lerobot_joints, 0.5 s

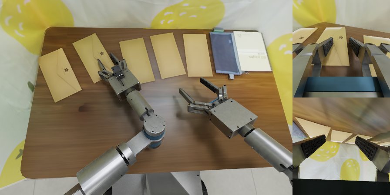R joints 78 -101 -96 -106 16 43 147, 447 -89 64, 77 35 -54, -41 91 0, 84. L joints 66 107 -31 -48 56 80 -101, 587 227 16, 80 46 -39, 49 -87 -3, 49. Camera 283 108 529, 25 -7 -96, -6 -100 6
{"right_j1.pos": 78.3, "right_j2.pos": -100.5, "right_j3.pos": -95.6, "right_j4.pos": -106.1, "right_j5.pos": 15.9, "right_j6.pos": 43.1, "right_j7.pos": 147.0, "right_grip.pos": 90, "left_j1.pos": 66.2, "left_j2.pos": 106.6, "left_j3.pos": -31.1, "left_j4.pos": -47.6, "left_j5.pos": 55.6, "left_j6.pos": 80.4, "left_j7.pos": -101.1, "left_grip.pos": 53}

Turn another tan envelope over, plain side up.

{"right_j1.pos": 78.3, "right_j2.pos": -100.5, "right_j3.pos": -95.6, "right_j4.pos": -106.1, "right_j5.pos": 15.9, "right_j6.pos": 43.1, "right_j7.pos": 147.0, "right_grip.pos": 91, "left_j1.pos": 66.4, "left_j2.pos": 106.4, "left_j3.pos": -30.8, "left_j4.pos": -48.1, "left_j5.pos": 55.6, "left_j6.pos": 80.8, "left_j7.pos": -101.0, "left_grip.pos": 38}
